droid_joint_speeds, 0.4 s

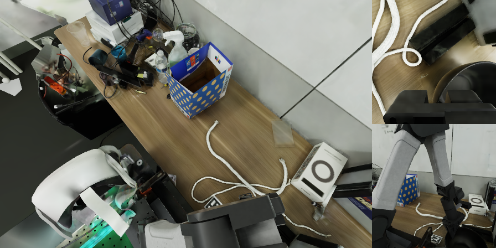R joints -27 119 47 -5 15 3, 240 -170 40, 7 -33 -94, -53 -81 24, 5. Camera 136 2 784, 26 32 -91, 77 -63 0

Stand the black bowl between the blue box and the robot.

[0.12, -0.16, 0.19, -0.48, 0.04, 0.15, 1.00]
